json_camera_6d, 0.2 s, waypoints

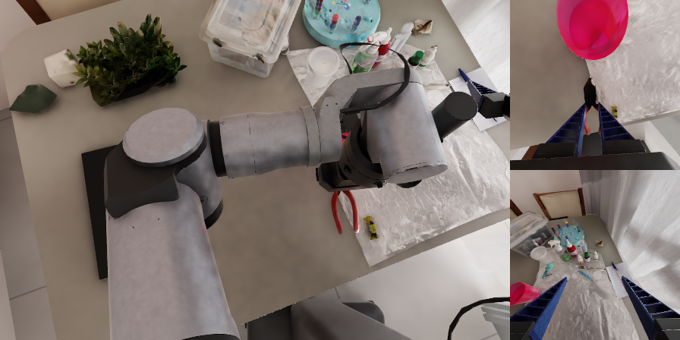R 415 -151 567, -13 -63 77, 99 -14 6, 103. L 168 33 653, 0 26 97, 99 -10 3, 24. Camera 708, 0 -26 -97
{"right": {"position": [0.415, -0.151, 0.567], "rotation": [-0.071, -0.767, -0.637, 0.989, -0.137, 0.056], "gripper": 0.103}, "left": {"position": [0.168, 0.033, 0.653], "rotation": [-0.104, -0.960, 0.260, 0.995, -0.100, 0.027], "gripper": 0.024}}

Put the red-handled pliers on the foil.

{"right": {"position": [0.415, -0.151, 0.567], "rotation": [-0.071, -0.767, -0.637, 0.989, -0.137, 0.056], "gripper": 0.103}, "left": {"position": [0.230, 0.023, 0.658], "rotation": [-0.274, -0.931, 0.242, 0.962, -0.265, 0.071], "gripper": 0.000}}
